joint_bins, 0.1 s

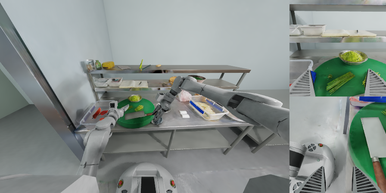R joints -4 -43 -68 -85 14 -26 78, 396 -58 174, -9 49 -86, 99 17 0, 61. L joints 84 0 -1 -129 -1 41 0, 493 236 215, 96 1 -27, 1 -100 2, 119. Base. Camera -116 28 664, 87 -1 -50, 0 -100 1

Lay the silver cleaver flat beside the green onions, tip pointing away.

128 128 128 128 128 128 128 132 128 128 128 128 128 128 128 253 132 129 128
